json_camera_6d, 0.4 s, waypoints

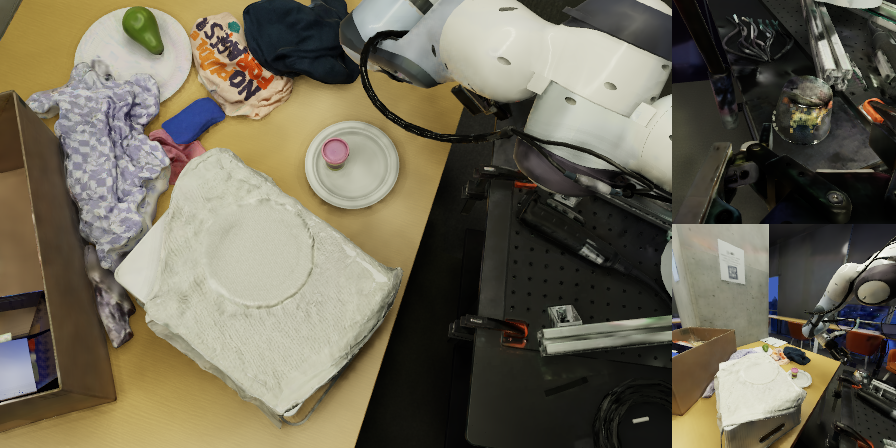R 305 -212 1227, 74 59 31, -50 80 -32, 85. Camera 1274, 0 -29 -96
{"arm": {"position": [0.305, -0.212, 1.227], "rotation": [0.439, -0.082, -0.895, -0.504, 0.802, -0.321], "gripper": 0.085}}

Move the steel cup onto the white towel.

{"arm": {"position": [0.313, -0.219, 1.212], "rotation": [0.352, -0.055, -0.934, -0.525, 0.815, -0.245], "gripper": 0.086}}
